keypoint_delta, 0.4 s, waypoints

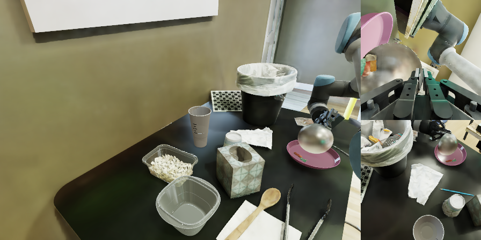R 565 434 711, -40 -7 -91, 47 -87 -14, 6. Camera 553, -2 47 88, 100 4 0

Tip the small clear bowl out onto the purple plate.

R496501494502493499497503501
